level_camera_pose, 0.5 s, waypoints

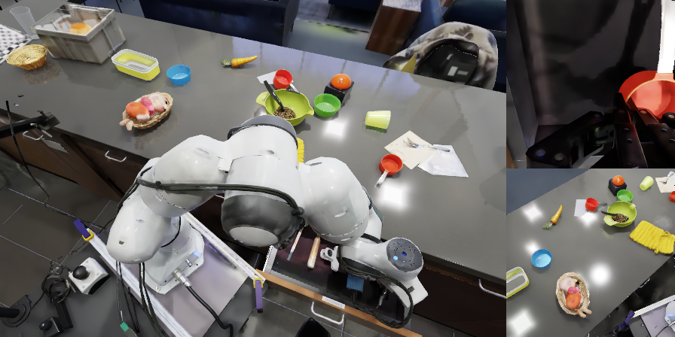R 417 868 133, 27 96 -1, 33 -9 94, 4. Camera 796, 0 83 55, 100 0 0
R604717283527596499533491594004

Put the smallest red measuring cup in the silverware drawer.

R605720283527596499534492594028
